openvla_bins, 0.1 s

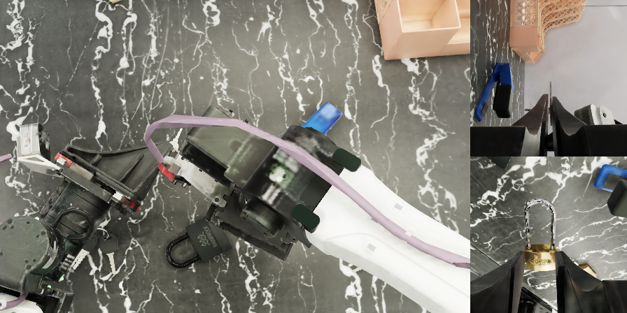R 52 87 649, -12 23 97, 44 -86 26, 29. L -94 -11 636, 51 -83 23, 2 -26 -96, 1. Camera 750, 1 -24 -97

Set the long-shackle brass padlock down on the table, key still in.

129 126 127 128 132 141 0 128 128 128 128 128 128 0
